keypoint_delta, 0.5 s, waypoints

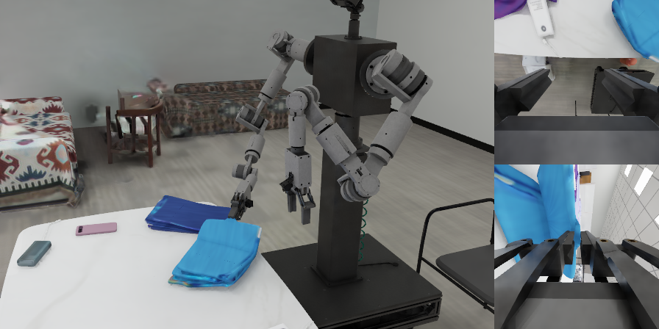R -57 828 1685, -25 13 -96, -4 -99 -13, 9. L 152 649 1325, 5 100 -1, -35 2 94, 74. Camera 946, 0 34 94, 100 0 0

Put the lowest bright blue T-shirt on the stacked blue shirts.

R496510501513599553509624537 L501501501500501500500501500
